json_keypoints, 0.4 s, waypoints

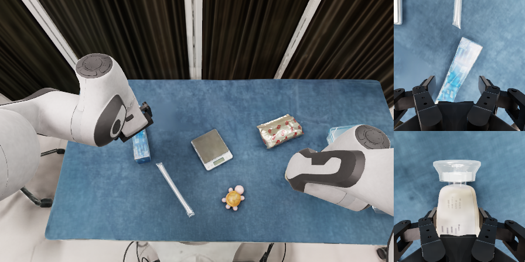R 356 -395 33, -3 -1 -100, -93 37 3, 55. L 498 164 135, 3 1 -100, -59 81 -1, 65. Camera 179 -34 851, 40 1 -92, -2 -100 -2
{"right": {"points": [360.5, -393.9, 153.3, 391.4, -409.1, 32.4, 321.5, -381.2, 34.4]}, "left": {"points": [495.3, 163.6, 254.5, 473.4, 198.5, 134.1, 523.3, 130.1, 135.0]}}

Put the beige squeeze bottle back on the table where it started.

{"right": {"points": [372.2, -399.5, 154.0, 388.3, -405.5, 33.9, 355.6, -392.8, 34.0]}, "left": {"points": [529.3, 180.2, 232.7, 519.2, 221.3, 112.7, 538.8, 138.9, 112.7]}}
